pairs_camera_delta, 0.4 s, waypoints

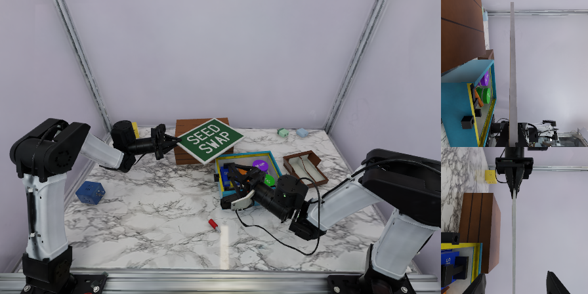R 43 84 654, -71 -46 53, 1 -77 -64, 52. L -155 -22 777, 97 -15 20, 1 -76 -65, 6. Camera 658, 1 -76 -64

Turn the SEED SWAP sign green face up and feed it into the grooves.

R: position x=-68 y=-41 z=+51 rotation rx=-0.5 ry=+0.5 rz=-0.1 grip=+1 | L: position x=-1 y=-1 z=+0 rotation rx=-0.2 ry=-0.2 rz=-0.1 grip=-6
